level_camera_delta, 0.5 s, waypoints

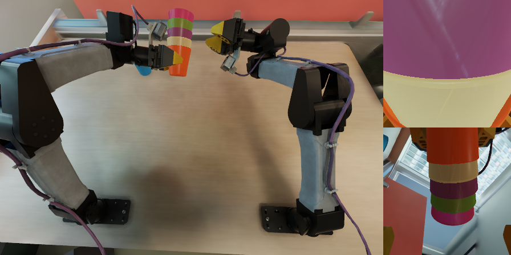R 60 328 466, -99 -13 3, 8 -79 -60, 93. L -48 361 398, 98 19 1, 15 -76 -63, 66. Camera 559, -1 91 41, 100 1 0

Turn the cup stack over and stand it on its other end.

R493499498504498500500 L500502498499500502494
